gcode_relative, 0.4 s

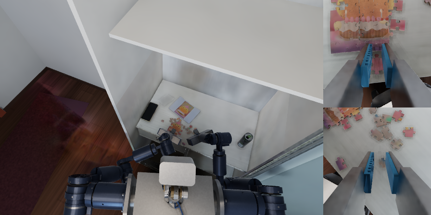R 447 -151 63, 41 21 -89, 46 -89 1, 15. L 463 -10 23, 43 -21 -88, -46 -89 -1, 12. Camera -83 37 1326, 51 3 -86, 5 -100 -1

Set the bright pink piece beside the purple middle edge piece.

T1 G91 G1 X0.0 Y0.0 Z0.0 A0.0 B0.0 C0.0 S15.4
T2 G91 G1 X-1.0 Y0.3 Z-2.7 A0.0 B0.0 C0.0 S0.0
